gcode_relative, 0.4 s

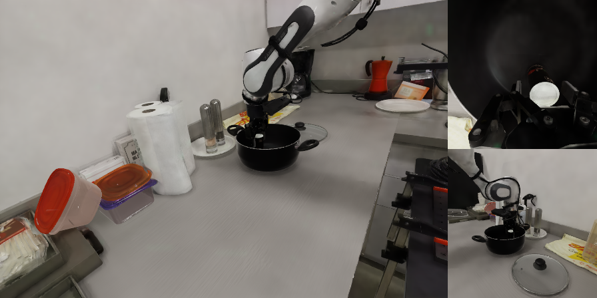R 680 -84 64, 0 0 -100, 0 100 0, 67. Camera 254 591 437, 60 -67 -44, -77 -62 -12

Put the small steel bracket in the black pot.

G91 G1 X0.3 Y1.1 Z52.7 A0.0 B0.0 C0.0 S67.2
